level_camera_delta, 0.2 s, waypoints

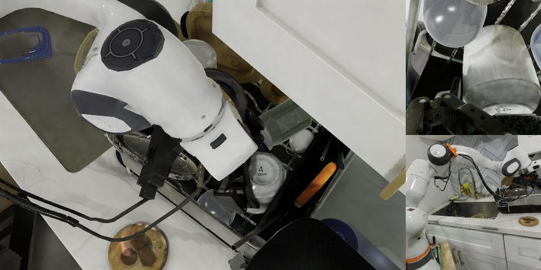R 92 662 260, 49 86 -12, 25 0 97, 87. Camera 780, 0 89 46, 100 0 0

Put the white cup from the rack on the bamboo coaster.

R500500500500500500460
